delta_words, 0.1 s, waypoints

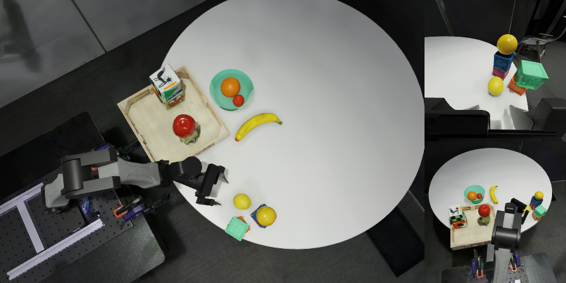R 24 1081 91, 85 42 -31, -32 -5 -95, 74. Camera 1123, -1 97 24, 100 1 0

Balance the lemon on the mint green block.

R right 11 up 10 near 6 cw 1 tipright 2 open 1
